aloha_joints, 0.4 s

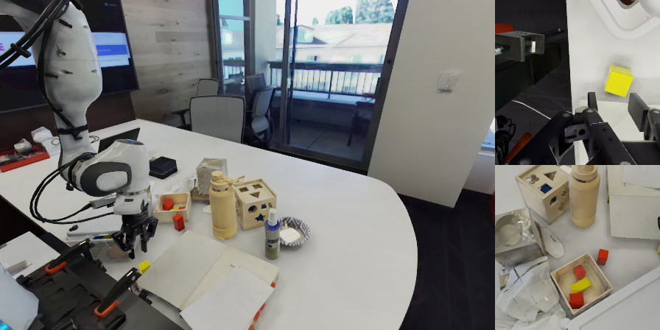R joints 9 31 -1 -154 16 174 85, 311 30 95, -20 1 -98, 98 -7 -20, 39. Camera 16 -546 658, 77 46 -45, 50 -86 -2
[0.162, 0.535, -0.019, -2.696, 0.277, 3.030, 1.482, 0.44]

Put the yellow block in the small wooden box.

[0.149, 0.556, -0.011, -2.674, 0.277, 3.029, 1.479, 0.44]
